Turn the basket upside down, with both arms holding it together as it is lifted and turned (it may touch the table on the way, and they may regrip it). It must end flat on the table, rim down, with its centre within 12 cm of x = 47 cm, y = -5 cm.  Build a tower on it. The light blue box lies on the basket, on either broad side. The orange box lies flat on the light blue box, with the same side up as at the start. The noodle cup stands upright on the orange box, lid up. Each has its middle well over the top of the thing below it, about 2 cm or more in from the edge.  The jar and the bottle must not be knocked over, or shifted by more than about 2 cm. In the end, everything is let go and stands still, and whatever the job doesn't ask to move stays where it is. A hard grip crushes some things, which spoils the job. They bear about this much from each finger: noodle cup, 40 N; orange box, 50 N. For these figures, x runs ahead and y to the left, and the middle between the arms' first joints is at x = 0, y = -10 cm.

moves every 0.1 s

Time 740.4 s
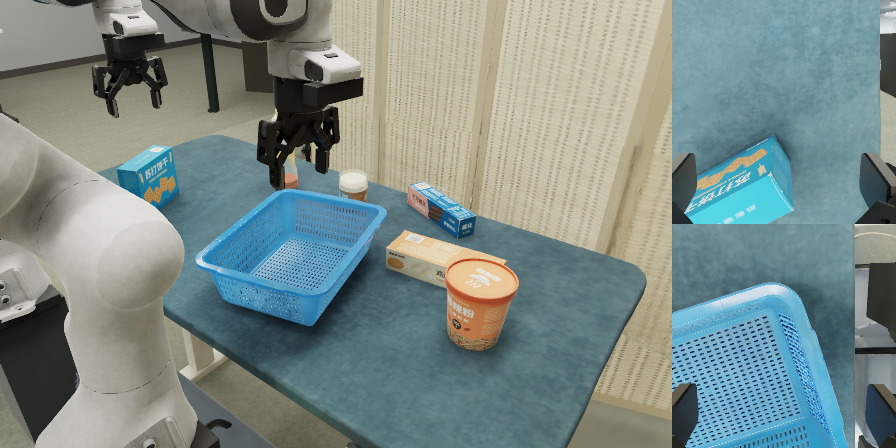C531 R487593431497600498432496427085e408506346 L397592516499600500429499429085e316506431

R502500501500500501493 L501500499500497500495
R503501502501499501493 L502500499500495501495
R508501505502498502474 L505501497501488502484
R512503507503497504480 L508501496501482503488
R518505510505496506460 L512502495501474504469
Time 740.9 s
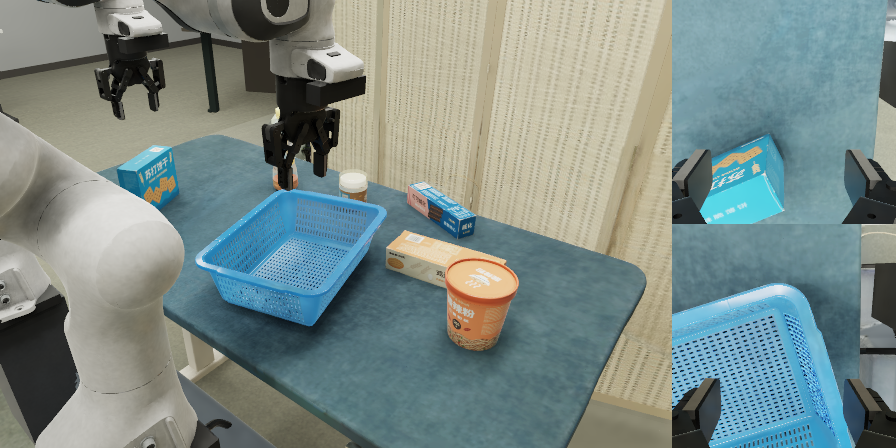C531 R488592432497600500432498426060e409506347 L399592515497600502438500421068e317506431

R523507514506495509471 L515503494501468505479
R528510519507494511460 L518505493500461507460
R531513523507493512468 L520506492499456508473
R533516526507492513467 L522508491498453509462
R533518527507492513481 L523508491497452509475
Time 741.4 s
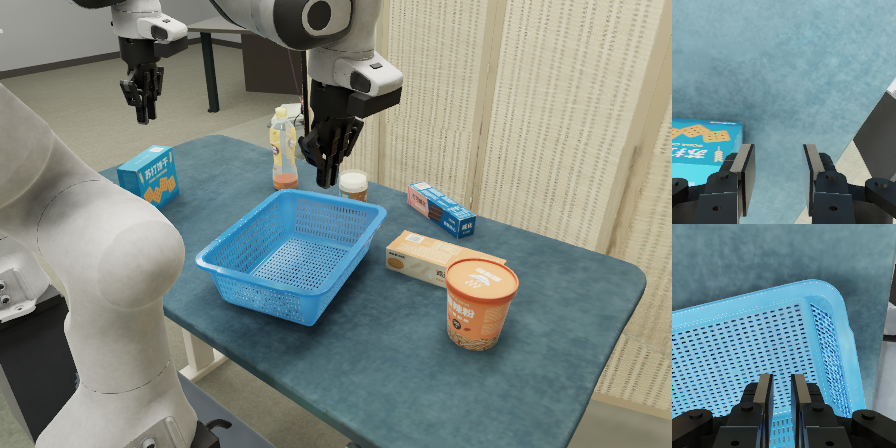C531 R498594436487599510438500422006e419501353 L405593512489599503486502401019e325504430

R534521528507492513489 L523509491495451508475
R535523527507492513500 L524509491494451508489
R535525527507492513500 L524510491493450508490
R536527526507492513500 L524511491493450508500
R536529526506491512499 L525512490491450508500
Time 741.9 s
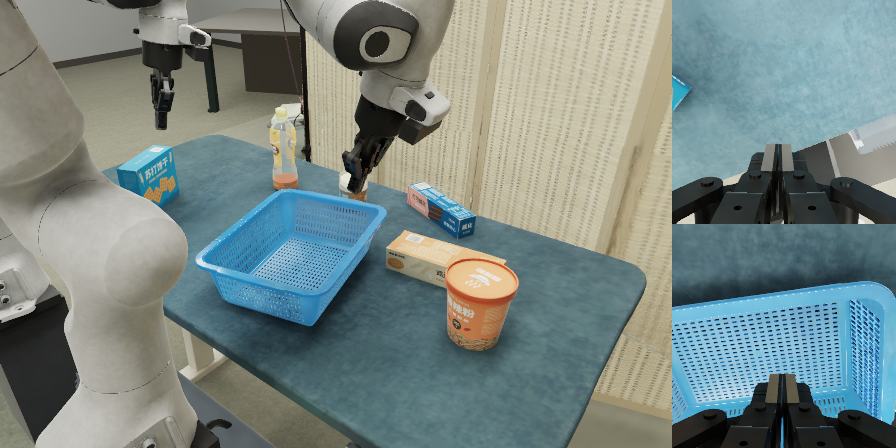C531 R510601444473594518445501416001e436498367 L412596508483598491549500413001e337501436

R535531525506491513499 L525512489491451507500
R534533524505491513499 L525513489490451506499
R533533524505491513499 L525514489489451505499
R531532522504492512499 L524514488489451505499
R528530520504493511499 L524515488488451504499
